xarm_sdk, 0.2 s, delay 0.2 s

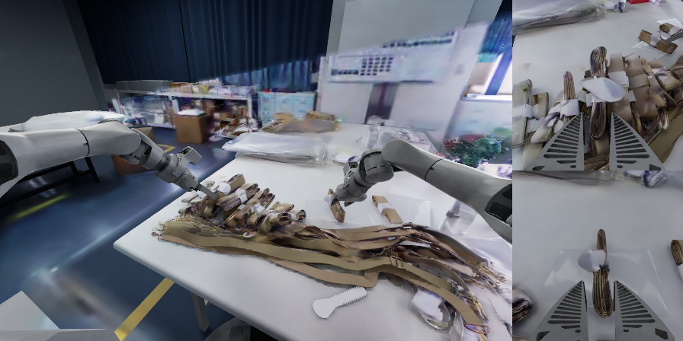R 477 -330 76, 57 -3 -82, -7 -100 0, 49. L 449 201 149, 43 -47 -77, -72 -70 3, 44. Base. Camera -239 24 608, 89 0 -46, -1 -100 -1
right.set_servo_cartesian([476.7, -330.4, 76.2, -179.7, -34.6, -3.9])
right.set_gripper_position(350)
left.set_servo_cartesian([449.1, 201.3, 149.5, 177.8, -39.4, -44.3])
left.set_gripper_position(315)
base.move(0.0, 0.0, 0.0)

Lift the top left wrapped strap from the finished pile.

right.set_servo_cartesian([453.7, -313.4, 123.6, -180.0, -34.1, 3.1])
right.set_gripper_position(356)
left.set_servo_cartesian([452.5, 197.2, 143.3, 177.9, -39.5, -44.3])
left.set_gripper_position(324)
base.move(-0.3, -0.2, 0.0)
